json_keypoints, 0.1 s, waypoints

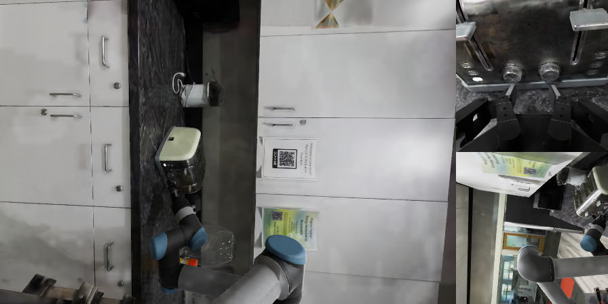R 631 -157 58, 79 0 -61, -9 -99 -12, 44. Camera 194 561 394, 67 -73 -9, 8 -5 100
{"arm": {"points": [535.8, -157.0, 131.5, 633.7, -125.2, 61.9, 627.7, -188.5, 54.2]}}

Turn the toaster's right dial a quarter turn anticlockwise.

{"arm": {"points": [532.1, -202.1, 121.8, 632.5, -146.4, 74.3, 627.4, -201.6, 42.1]}}
